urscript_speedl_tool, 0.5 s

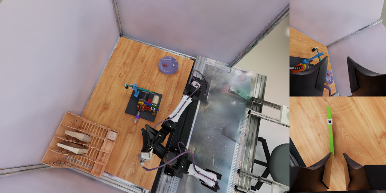R 44 1267 45, -57 65 -50, -67 -2 75, 26. L 0 899 105, -76 -11 64, 39 -87 31, 41. Camera 1349, 0 95 30, 100 0 0

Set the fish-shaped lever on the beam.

speedl(in_tool([-0.004, 0.001, 0.002, 0.01, -0.01, 0.00]), a=5) # right
rq_move(172) # right
speedl(in_tool([0.000, 0.000, 0.000, 0.00, 0.00, 0.00]), a=5) # left
rq_move(131) # left
